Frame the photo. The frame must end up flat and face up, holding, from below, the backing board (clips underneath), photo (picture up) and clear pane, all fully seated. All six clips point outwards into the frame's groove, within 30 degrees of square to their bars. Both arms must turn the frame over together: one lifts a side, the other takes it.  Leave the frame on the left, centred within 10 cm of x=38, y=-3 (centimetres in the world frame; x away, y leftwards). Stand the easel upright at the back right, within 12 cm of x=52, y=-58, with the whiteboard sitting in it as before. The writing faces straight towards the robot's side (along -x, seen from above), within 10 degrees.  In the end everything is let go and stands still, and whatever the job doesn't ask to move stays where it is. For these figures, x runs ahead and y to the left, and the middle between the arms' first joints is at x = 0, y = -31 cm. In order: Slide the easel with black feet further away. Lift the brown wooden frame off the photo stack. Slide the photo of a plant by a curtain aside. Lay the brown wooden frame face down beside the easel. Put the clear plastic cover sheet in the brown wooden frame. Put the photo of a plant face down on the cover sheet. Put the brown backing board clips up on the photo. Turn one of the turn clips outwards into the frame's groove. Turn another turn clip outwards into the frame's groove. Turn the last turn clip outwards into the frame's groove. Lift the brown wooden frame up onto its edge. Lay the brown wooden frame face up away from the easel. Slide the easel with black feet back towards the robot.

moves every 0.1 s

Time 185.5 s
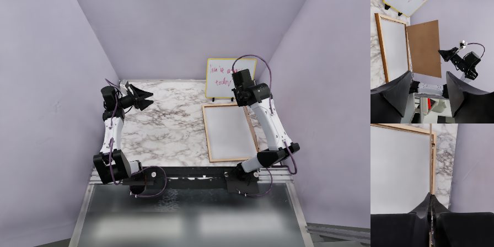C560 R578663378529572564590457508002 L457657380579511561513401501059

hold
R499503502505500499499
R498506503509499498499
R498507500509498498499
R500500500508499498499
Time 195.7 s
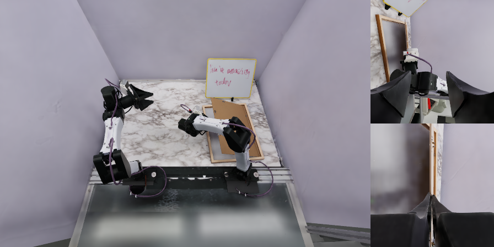C560 R549707372563534570544410504002 L457657380579511561513401501059

R500496503
R500497502
R500497502
R501498501
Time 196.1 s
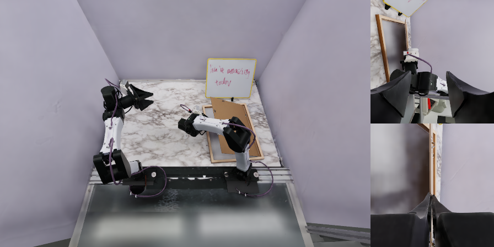C560 R549706372563533571544410503002 L457657380579511561513401501059

R501498501
R501498500
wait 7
R502499500
R503499501
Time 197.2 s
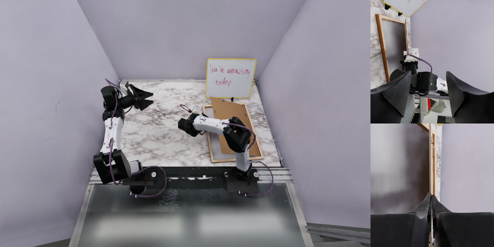C560 R548706373562533571544410503002 L457657380579511561513401501059

R505499501
R506499502
R505500502
R504502501
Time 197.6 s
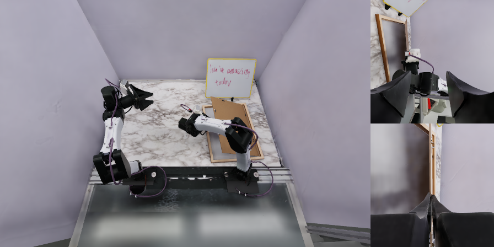C560 R549705373561533572545411503002 L457657380579511561513401501059

R503503501
R503503501
R503502501
R503502501
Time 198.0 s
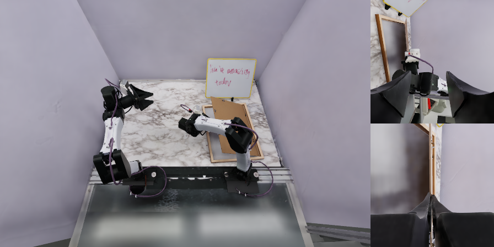C560 R549705373561533572544410503002 L457657380579511561513401501059

R503502501
R503502501
R502501500
hold
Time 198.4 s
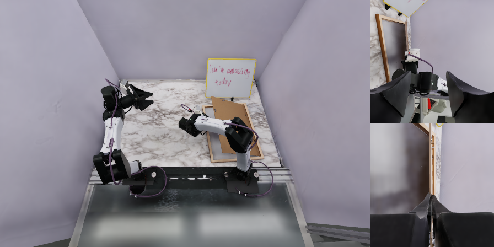C560 R549706373562532572544410503002 L457657380579511561513401501059

hold
hold
R501501499499500499523
R501501499499500499523
R501501499499500499519
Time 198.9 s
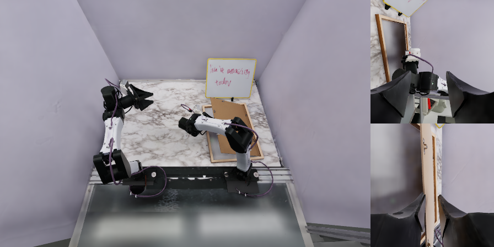C560 R549706374561532572546411500024 L457657380579511561513401501059

R502500498497500498500
R502500498497500498500
R502500498497500498500
R502500498497500498500
R495510499497500506500
R489519500496499514500
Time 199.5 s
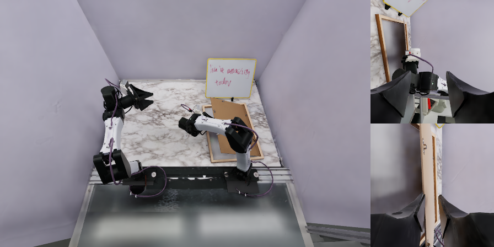C560 R549706374561532572547412500024 L457657380579511561513401501059

R488523500496499521500
R487523500496499526500
R488520502497499528500
R486519504498499529500
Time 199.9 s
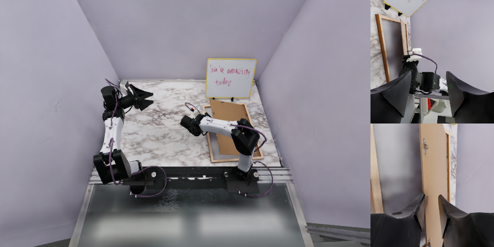C560 R548710373554544572562422501024 L457657380579511561513401501059

R484527503498498526500
R483534503498498523500
R483541502497497517500
R484544502496497513500
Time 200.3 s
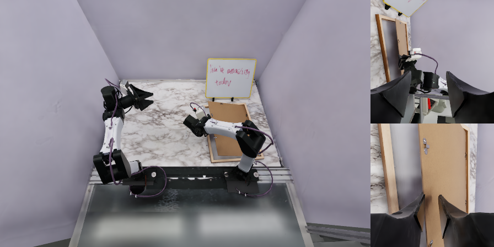C560 R547718373546552572575433500024 L457657380579511561513401501059

R487540501496498510500
R489538501496498508500
R494534499495499505500
R497532497494499503500
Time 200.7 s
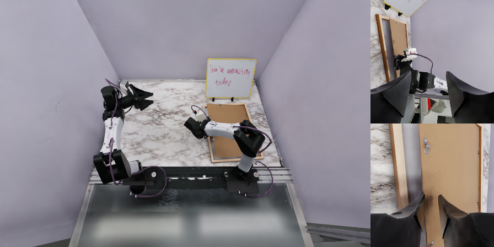C560 R546724373543555572578438501024 L457657380579511561513401501059

R491522496494499501500
R484514496495499501500
R478507497495499501500
R474499498496498502500
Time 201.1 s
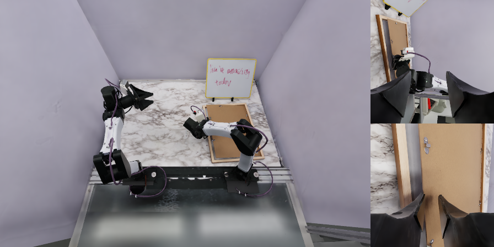C560 R545726373544556570577437501024 L457657380579511561513401501059

R475491497497498502500
R479488496497498502500
R478489496495496503500
R476491497493494504500
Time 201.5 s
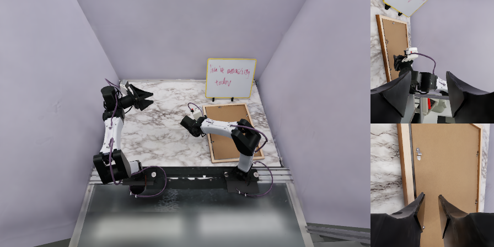C560 R541720373544556571578437502024 L457657380579511561513401501059

R479497493488489506500
R482503489482484508500
R486507484477479510500
R488508483475478511500
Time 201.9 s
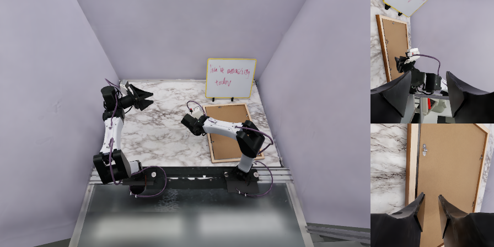C560 R540718370535565567578440518024 L457657380579511561513401501059

R488510484475477512495
R486513486474476512495
R485515484474475512495
R484514484474475513500
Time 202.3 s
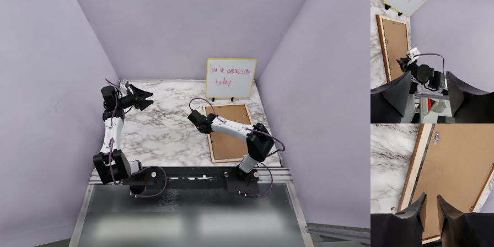C560 R542719367520580556577451542019 L457657380579511561513401501059

R483512483475474514500
R484510482474474514500
R486510480474474513500
R486509478474474513500
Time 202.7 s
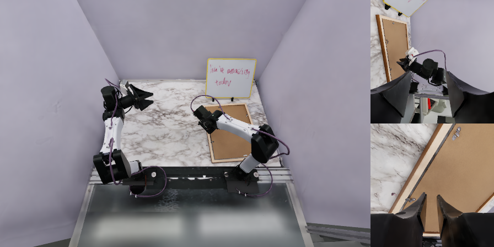C560 R542720364505591540571468563019 L457657380579511561513401501059

R485507479475474514500
R484503481476474515500
R483500486479473515500
R481497490482472515500
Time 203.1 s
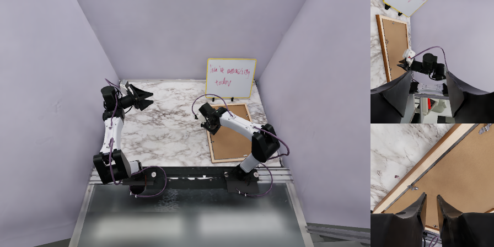C560 R545722359495598521560486579019 L457657380579511561513401501059

R480498490487469513500
R481501488490467512500
R483503486492465510500
R485503485494465510500
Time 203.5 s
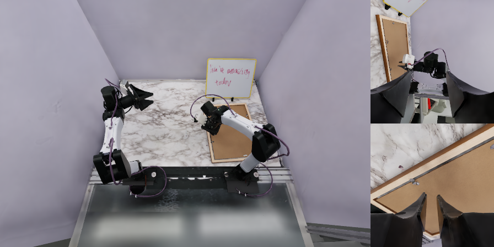C560 R544721357488599511538494592019 L457657380579511561513401501059

R487504483494465510500
R489504481495465510500
R488503481495465510500
R488504481495465509500
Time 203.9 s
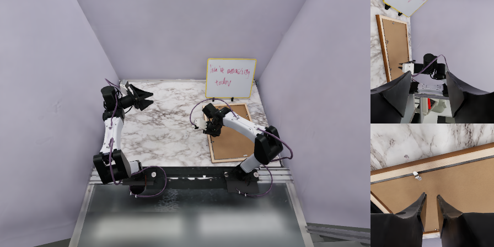C560 R545721354484599506511496599019 L457657380579511561513401501059

R488504481494466509500
R488505480494465509500
R485505482495466510500
R483504485497467512500
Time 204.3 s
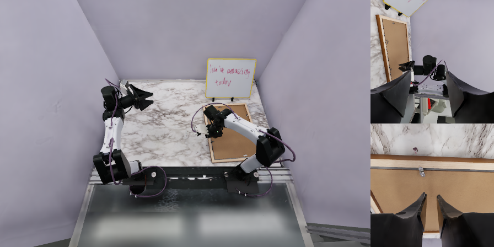C560 R547722352483599501483497598019 L457657380579511561513401501059

R482508487496474511500
R483513487495481510500
R484515487494486509500
R484515487494489509500
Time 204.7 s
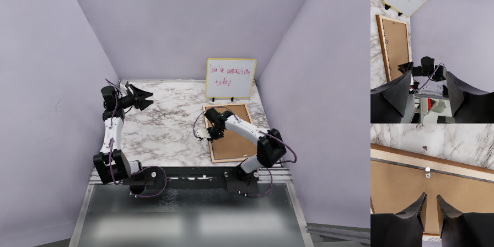C560 R548725349484599496468498595019 L457657380579511561513401501059

R482514490494491510500
R481512492495492510500
R480512493495493510500
R481513492495495510500
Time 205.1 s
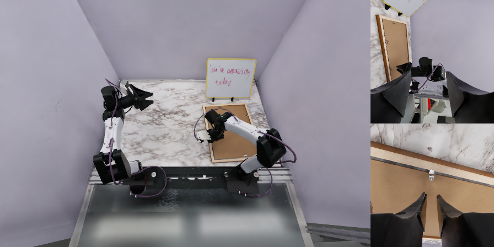C560 R548727348484599495465499594019 L457657380579511561513401501059

R481512492494495509500
R481510492494496509500
R480507494495496510500
R480507494495496510500
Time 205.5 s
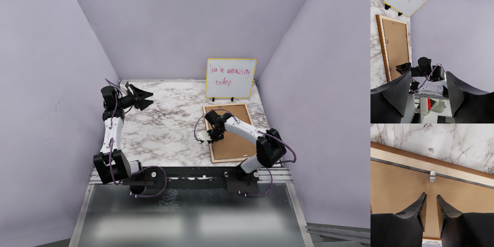C560 R549728348484599495464499593019 L457657380579511561513401501059

R480507494494496509500
R481507493494496509500
R482507493494497509500
R486505494495498507500
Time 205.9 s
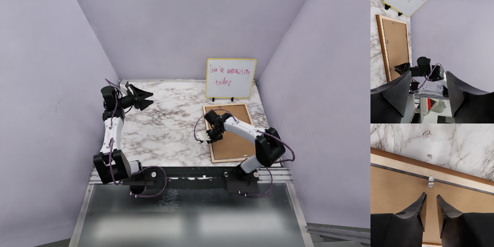C560 R546729348480598493463499593019 L457657380579511561513401501059

R489503494496498506500
R493501495497499504500
R496501496
R499501498
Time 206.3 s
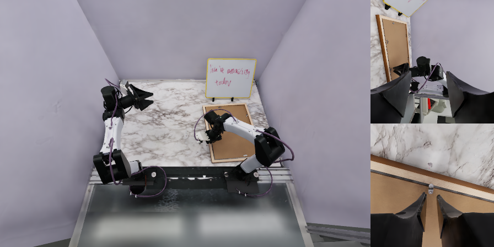C560 R544730347476596490462500592019 L457657380579511561513401501059

hold
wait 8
R502502501500503499500
R503505503501505500500
R503508503501506500500
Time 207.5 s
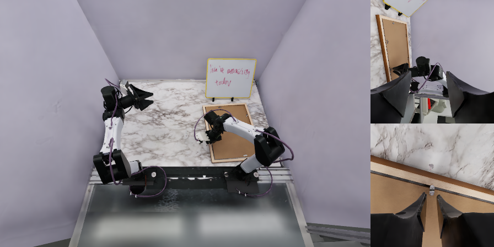C560 R544731346476596489462501592019 L457657380579511561513401501059

R503509504501506500500
R501506505501506500500
R501506506501505500500
R502507504500504499500
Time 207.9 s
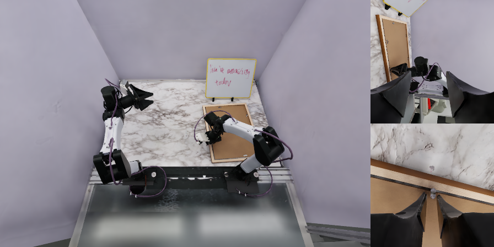C560 R544733346475596489464501593019 L457657380579511561513401501059

R503507503500504499500
R502504503500504499500
R502502503501504500500
R502500503501504500500
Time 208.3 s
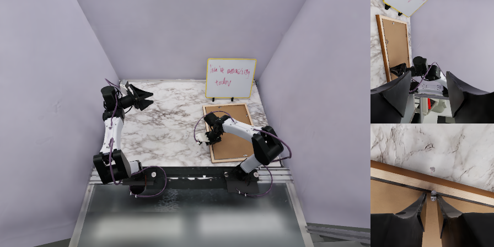C560 R544734346476596489464502593019 L457657380579511561513401501059

R502500503501503500500
R502500503501503500482
R502500503501503500482
R502500501500503499490
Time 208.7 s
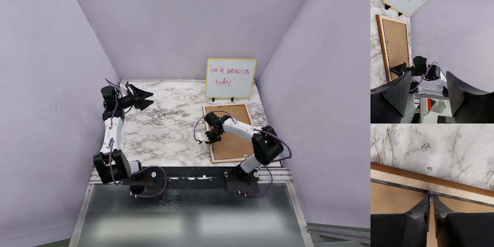C560 R544734347475596490466501594008 L457657380579511561513401501059

R502500500500502499493
R503500499500501499493
R502500500500500499493
R502500499
